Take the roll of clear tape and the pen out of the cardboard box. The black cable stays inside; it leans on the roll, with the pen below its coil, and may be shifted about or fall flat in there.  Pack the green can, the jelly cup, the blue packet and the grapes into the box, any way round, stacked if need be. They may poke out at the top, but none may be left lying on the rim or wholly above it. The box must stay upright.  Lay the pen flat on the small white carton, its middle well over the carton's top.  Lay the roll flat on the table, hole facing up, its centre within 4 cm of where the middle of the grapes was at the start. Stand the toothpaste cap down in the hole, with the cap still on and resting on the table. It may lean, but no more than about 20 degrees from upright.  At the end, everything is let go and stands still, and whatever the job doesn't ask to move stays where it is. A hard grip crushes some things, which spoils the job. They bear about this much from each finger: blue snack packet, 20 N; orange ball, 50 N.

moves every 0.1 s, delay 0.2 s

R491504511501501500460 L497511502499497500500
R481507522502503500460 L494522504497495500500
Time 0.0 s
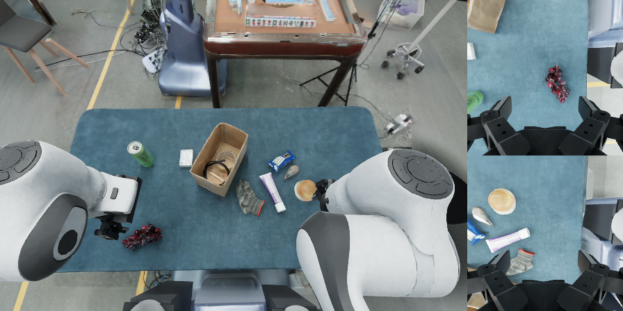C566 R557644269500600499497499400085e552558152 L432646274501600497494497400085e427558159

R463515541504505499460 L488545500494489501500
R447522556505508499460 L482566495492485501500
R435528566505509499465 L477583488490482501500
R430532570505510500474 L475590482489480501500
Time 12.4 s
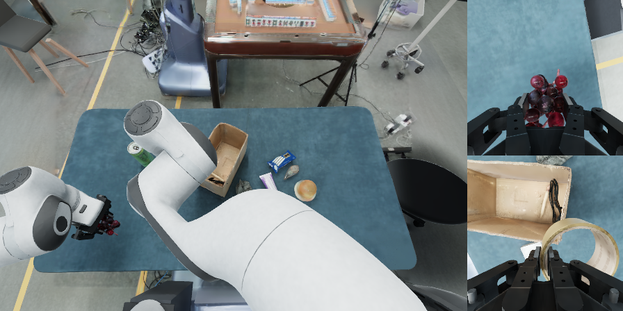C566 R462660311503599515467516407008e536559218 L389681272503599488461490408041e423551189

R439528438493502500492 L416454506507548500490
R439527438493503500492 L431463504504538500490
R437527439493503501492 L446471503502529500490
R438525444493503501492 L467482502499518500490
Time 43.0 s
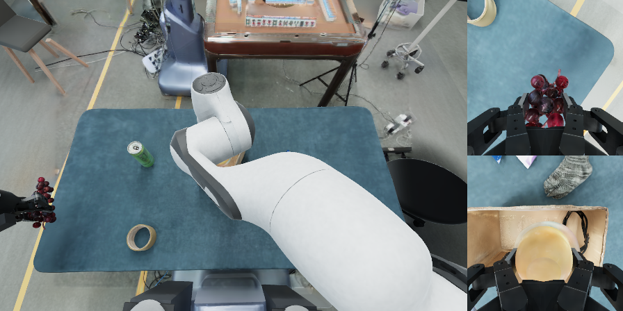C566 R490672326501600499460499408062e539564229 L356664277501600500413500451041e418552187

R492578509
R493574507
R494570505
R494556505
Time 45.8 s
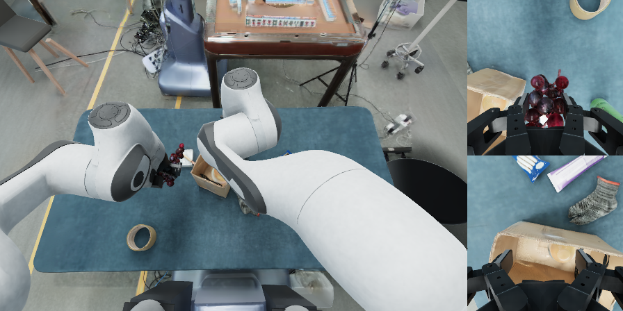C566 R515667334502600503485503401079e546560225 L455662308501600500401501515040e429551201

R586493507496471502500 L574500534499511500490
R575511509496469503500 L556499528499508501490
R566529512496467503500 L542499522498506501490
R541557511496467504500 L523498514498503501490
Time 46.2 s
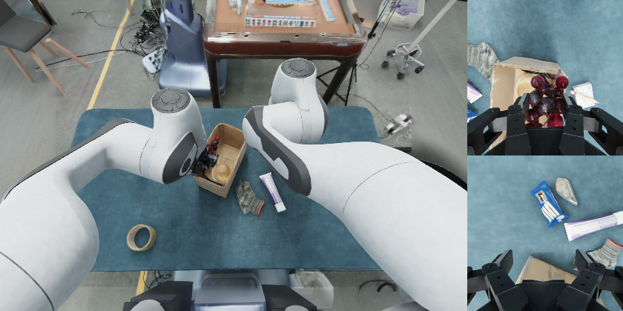C566 R545666338503600502511502401079e552561226 L479662316501600501404501529040e436553212

R520580511497468504500 L510497509
R503589506498471504500 L503496504
R495588500499474503500 L500495502
R494569494499480503500 L500495500
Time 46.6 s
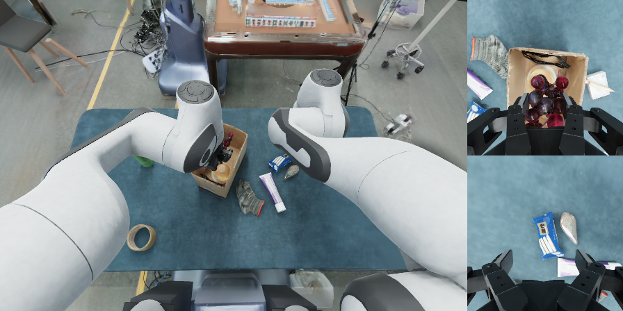C566 R557684340502600500539499408079e556565233 L485663319501600500405501532040e440555218

R495549490500486502500 L500495500
R497524493500491502500 L500496500
R498507496500493502500 L500497500
R498498499500495502500
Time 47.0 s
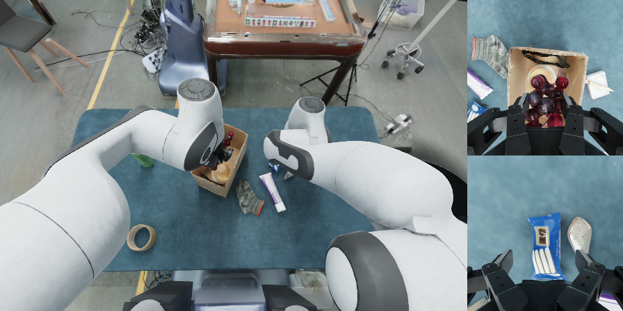C566 R556704337501600499552499414079e557572242 L485662320501600500405501532040e440555218

R499496500501496502500
R499496499501496502500
R499497499500496502500
R499497498500497502500
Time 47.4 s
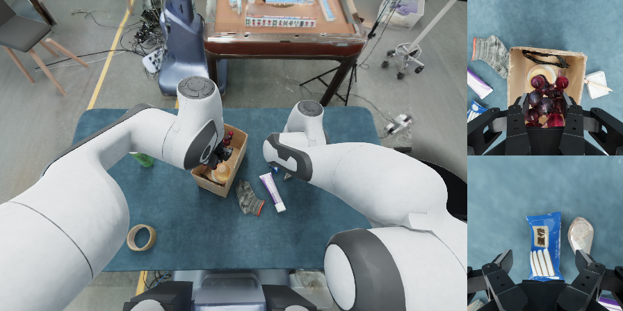C566 R556704338501600500553499415079e558572242 L485662320501600499405501532040e440555218

R500497498
R499498497
R499499497
R498500497
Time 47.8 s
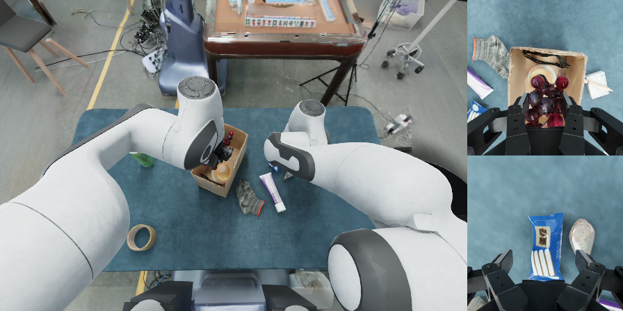C566 R556703338500600500556500417079e558572242 L485662320501600499405501532040e440555218

R498500497
R499500498
hold
hold
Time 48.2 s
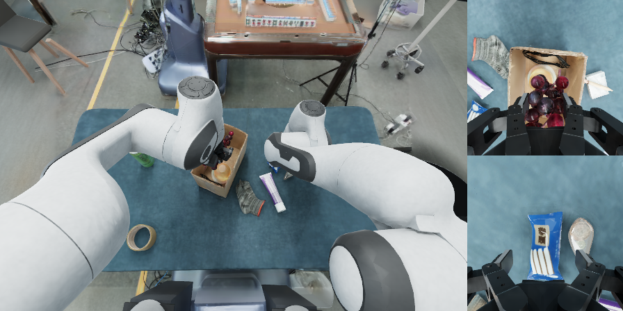C566 R556703337499600500556500417079e559572242 L485662320501600499405501532040e440555218

hold
hold
R500507503500500500487 L501511503
R500514505500500499487 L503522507
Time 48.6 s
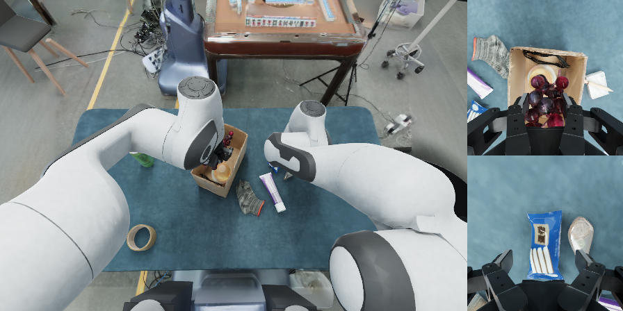C566 R556703337499600500555500417077e559572242 L485662320501600499405501532040e440555218

R500521505500500499491 L504538507
R500529505 L504551508
R500532504 L504554506
R500533503 L503551503
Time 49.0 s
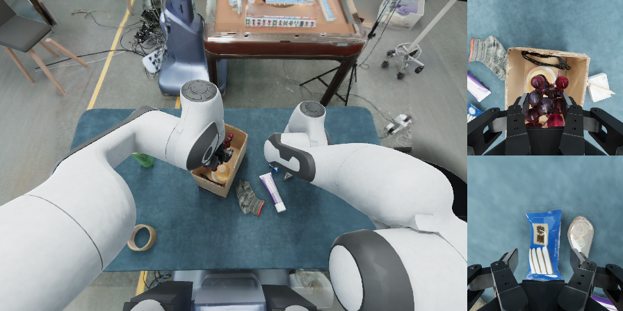C566 R556705337499600499555500417066e559573243 L485669320500600498405501532040e442557221

R501525504 L502541501
R502517505 L502531500503501499490
R502510507 L501524499503501498490
R503507507 L501520497503501498490
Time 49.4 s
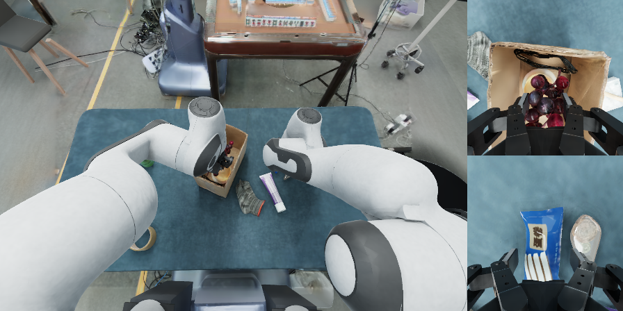C566 R555712336498600499555500417066e559575245 L485683320499600497405500531040e444560227

R502506506501500498485 L501514498503501498490
R502506505500500499485 L502509499503501498490
R501505505500500499488 L502505500503501498518
R501505503 L502503501503501499518
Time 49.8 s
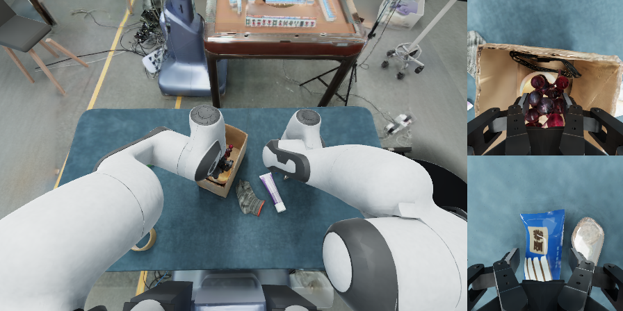C566 R555712337499600500556501417053e559576246 L485687319499600497405500531040e445561229

R501491496 L502502501503501499518
R501477490499500500500 L502502501503501499512
R501448487499496500500 L500488495
R501420485499491500500 L497474490
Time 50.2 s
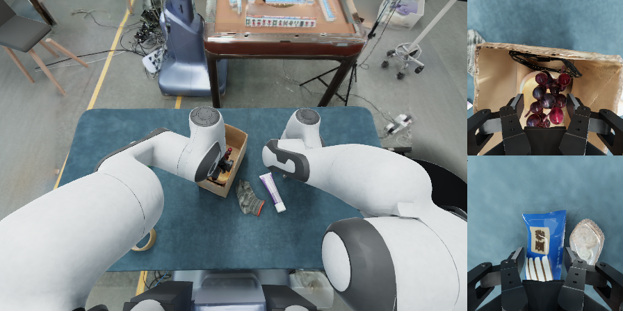C566 R555712337499600500556501417050e558574245 L485687320500600499405500531058e445560229

R499398484499487500500 L496452491501500499527
R496386483499485500500 L495434492500498500527
R478392480498483501500 L485437497499496500524
R461403479498482502500 L477448503499494501515
